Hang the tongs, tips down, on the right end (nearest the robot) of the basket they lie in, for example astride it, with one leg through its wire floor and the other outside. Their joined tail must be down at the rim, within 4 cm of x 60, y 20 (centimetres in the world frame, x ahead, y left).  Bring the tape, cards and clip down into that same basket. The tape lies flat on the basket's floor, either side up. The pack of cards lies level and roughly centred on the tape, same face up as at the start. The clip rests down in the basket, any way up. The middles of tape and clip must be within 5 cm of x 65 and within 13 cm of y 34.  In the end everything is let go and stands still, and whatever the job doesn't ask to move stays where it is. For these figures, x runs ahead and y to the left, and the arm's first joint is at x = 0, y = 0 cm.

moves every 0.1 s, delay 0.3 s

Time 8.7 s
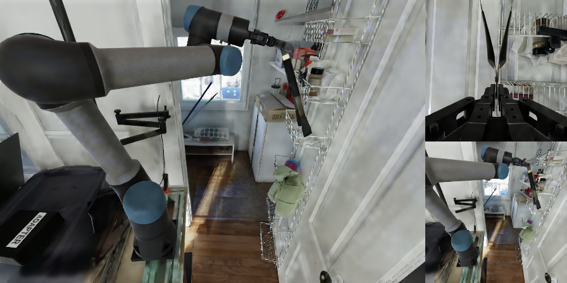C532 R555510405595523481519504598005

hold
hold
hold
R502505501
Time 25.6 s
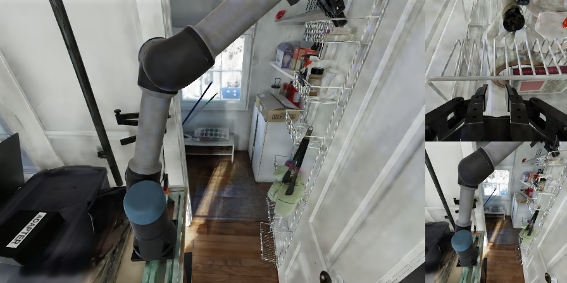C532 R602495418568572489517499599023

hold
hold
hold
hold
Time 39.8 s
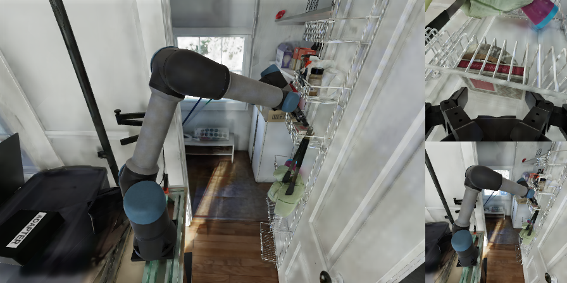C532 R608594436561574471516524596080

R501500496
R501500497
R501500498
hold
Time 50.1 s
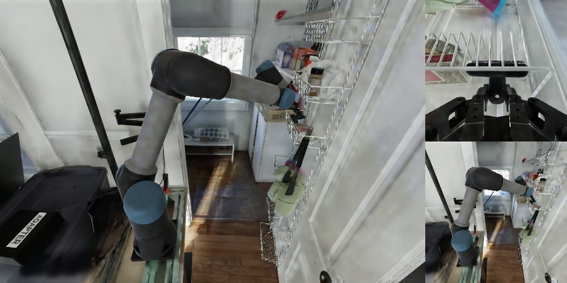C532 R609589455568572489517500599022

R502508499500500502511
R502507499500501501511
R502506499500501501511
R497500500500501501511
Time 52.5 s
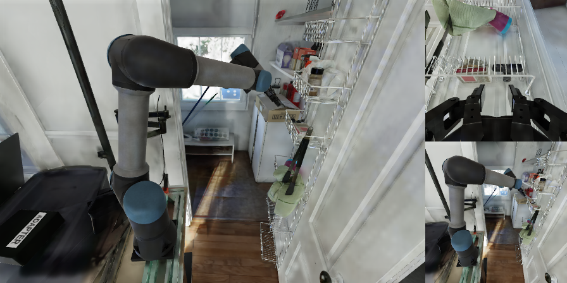C532 R579573453568572488517500599033

hold
hold
hold
hold
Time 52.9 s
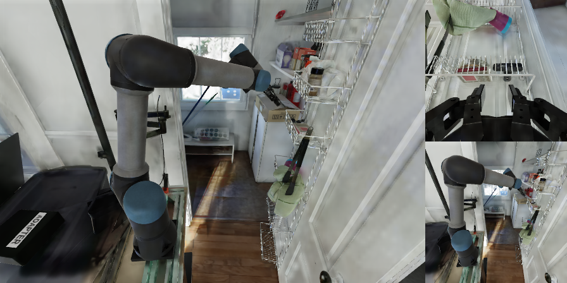C532 R578573452569572488517500599033

hold
hold
hold
hold
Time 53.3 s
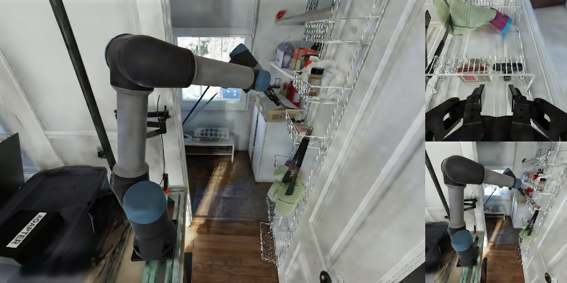C532 R578573452569572489517500599033

hold
hold
hold
hold
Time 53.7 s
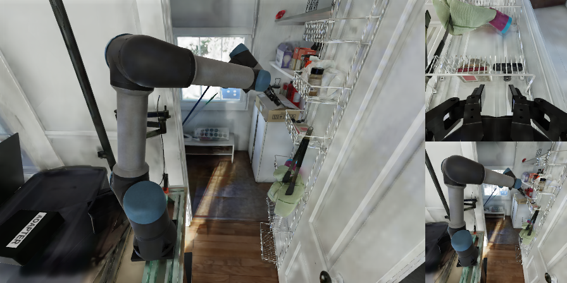C532 R578573452569572489517500599033

hold
hold
hold
hold
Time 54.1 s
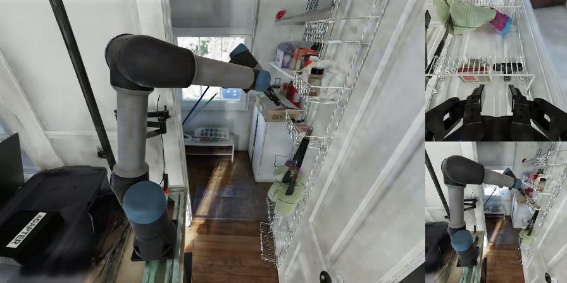C532 R578573452569572489517500599033

done
